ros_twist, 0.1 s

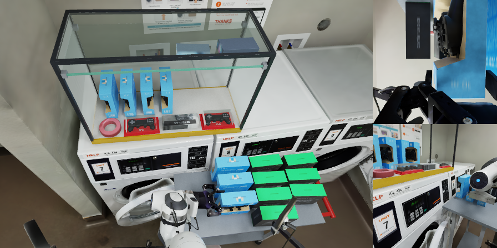R 329 -278 -34, 7 -96 -28, 100 8 0, 71. Camera 4 -12 1028, 58 -8 -81, -5 -100 7

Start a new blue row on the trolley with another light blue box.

twist: {linear: {x: -0.004, y: 0.037, z: 0.011}, angular: {x: 0.04, y: 0.00, z: -0.01}}
gripper: {position: 0.071}
